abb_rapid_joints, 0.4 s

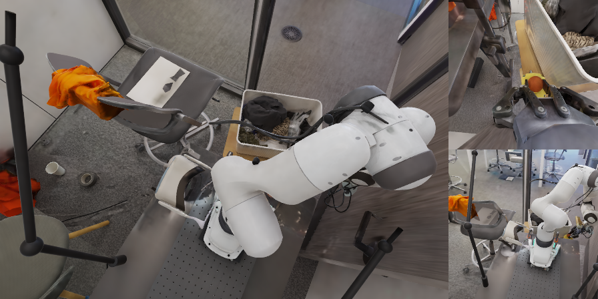R joints -37 45 -5 -121 39 128 8, 344 -195 116, -5 65 -76, 100 8 0, 41. Camera -97 3 1165, 31 17 -93, 48 -88 0
MoveAbsJ [-37.1,45.0,-5.1,-121.1,38.7,128.0,8.5], vmax, fine, tool0;
g_MoveTo 40.9;

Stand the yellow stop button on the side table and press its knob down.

MoveAbsJ [-37.2,44.9,-4.8,-121.4,39.3,129.4,7.7], vmax, fine, tool0;
g_MoveTo 59.3;
